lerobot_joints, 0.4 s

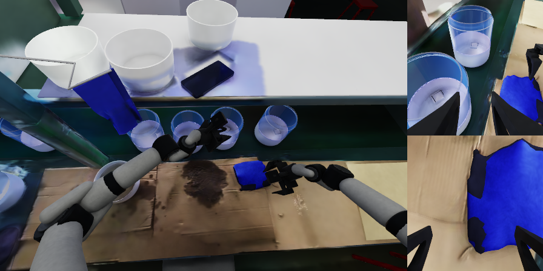R joints -41 84 -61 -101 7 -17 -57, 336 -303 82, -8 42 -91, 98 21 1, 89. L joints -40 33 -49 -110 43 27 -18, 487 -103 237, 32 -86 -40, -94 -35 0, 34. Camera 183 22 778, 48 -6 -87, -4 -100 5
{"right_j1.pos": -40.8, "right_j2.pos": 83.7, "right_j3.pos": -60.8, "right_j4.pos": -101.3, "right_j5.pos": 7.1, "right_j6.pos": -16.8, "right_j7.pos": -57.2, "right_grip.pos": 99, "left_j1.pos": -40.1, "left_j2.pos": 33.4, "left_j3.pos": -49.4, "left_j4.pos": -110.2, "left_j5.pos": 42.9, "left_j6.pos": 26.6, "left_j7.pos": -17.8, "left_grip.pos": 37}

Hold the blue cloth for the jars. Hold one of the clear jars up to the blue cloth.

{"right_j1.pos": -40.5, "right_j2.pos": 83.6, "right_j3.pos": -60.9, "right_j4.pos": -101.6, "right_j5.pos": 6.6, "right_j6.pos": -16.4, "right_j7.pos": -56.8, "right_grip.pos": 99, "left_j1.pos": -41.9, "left_j2.pos": 21.0, "left_j3.pos": -49.1, "left_j4.pos": -98.2, "left_j5.pos": 39.7, "left_j6.pos": 29.6, "left_j7.pos": -17.1, "left_grip.pos": 37}
